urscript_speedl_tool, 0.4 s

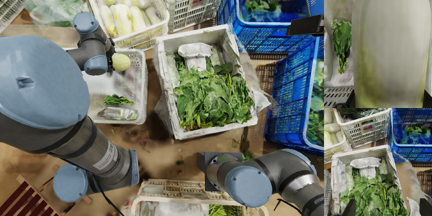R 315 337 225, -1 88 47, 100 1 0, 87. L -257 796 367, 0 100 3, 5 -3 100, 84. Camera 1129, -1 99 16, 100 1 0

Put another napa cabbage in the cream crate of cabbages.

speedl(in_tool([0.000, 0.000, 0.000, 0.00, 0.00, 0.00]), a=5) # right
rq_move(0) # right
speedl(in_tool([-0.070, 0.251, 0.014, -0.22, 0.03, 0.70]), a=5) # left
rq_move(82) # left
